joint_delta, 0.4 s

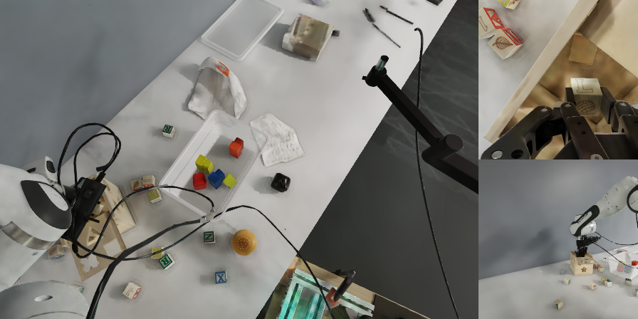R joints 17 34 -32 -95 12 125 -20, 666 -147 96, -1 -12 -99, -4 99 -11, 31. Camera 228 -170 845, 16 -34 -93, -91 -42 0

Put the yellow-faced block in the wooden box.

R494515504507506511497469
